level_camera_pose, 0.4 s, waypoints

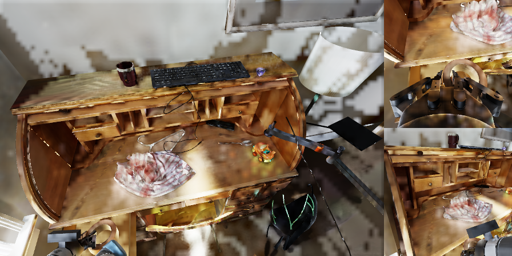R -421 819 161, -3 81 59, 100 0 5, 24. Camera 1054, 0 74 67, 100 1 0
R395705290497581559600500505024

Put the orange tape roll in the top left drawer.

R392736294498581559600500505000
